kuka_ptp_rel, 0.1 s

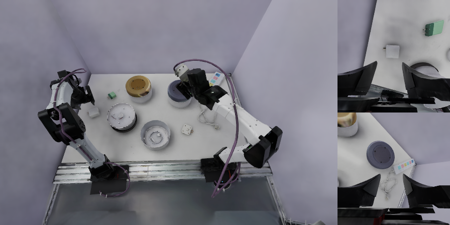R joints 32 78 75 -31 21 -24, 364 -165 274, 85 11 -51, 41 -75 52, 71. L joints 22 112 96 -53 -1 2, 394 465 113, 33 14 -93, 35 -94 -1, 80. Camera -135 6 857, 51 -5 -86, -8 -100 2

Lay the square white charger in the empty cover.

R: GRIP(70.3)
L: PTP_REL {A1 0.04, A2 0.00, A3 0.06, A4 -0.10, A5 0.11, A6 -0.12}
L: GRIP(80.9)
